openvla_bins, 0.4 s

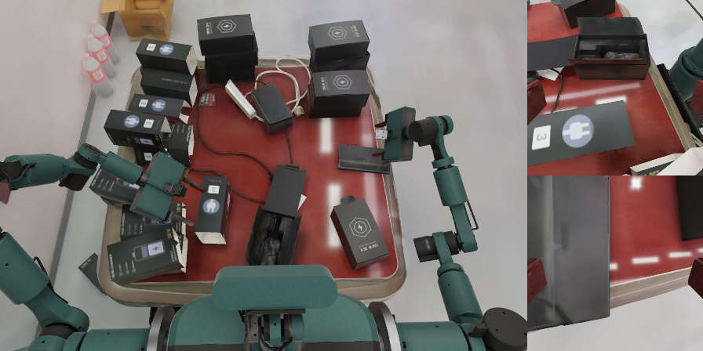R 366 -113 1272, -32 5 94, 11 -99 9, 86. L -175 76 1013, 75 46 48, -25 86 -44, 86. Camera 1183, -1 -46 -89

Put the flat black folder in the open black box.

121 129 135 113 162 125 255 128 128 128 128 128 128 254
